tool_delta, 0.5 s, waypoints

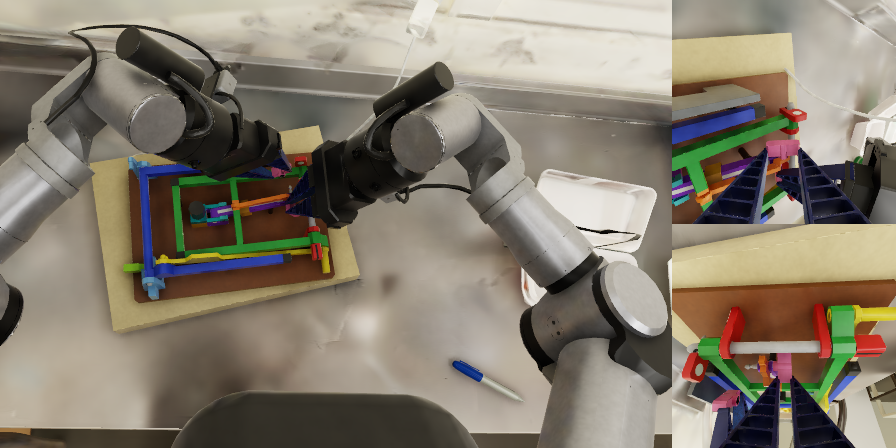R 41 770 290, -50 87 -3, 12 4 -99, 12. L 18 752 340, 59 79 15, 79 -61 11, 31. Camera 878, 13 94 32, 99 -14 0

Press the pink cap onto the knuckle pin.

R500500500500500500488 L498509508498500500469
